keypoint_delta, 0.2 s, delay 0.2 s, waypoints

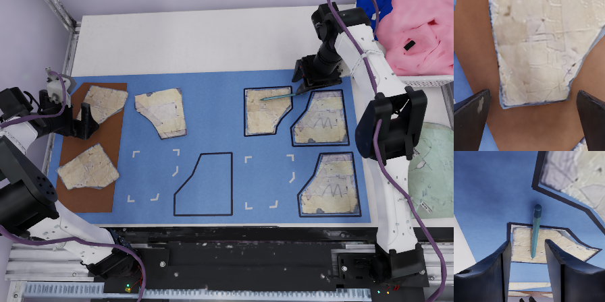R 151 807 475, -13 99 2, 17 4 -98, 34. L -473 818 392, 23 72 65, 94 0 -34, 88. Camera 849, -6 94 33, 100 7 0

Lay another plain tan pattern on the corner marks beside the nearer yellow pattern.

R503506499500501486496497494 L498500500507500498499501502
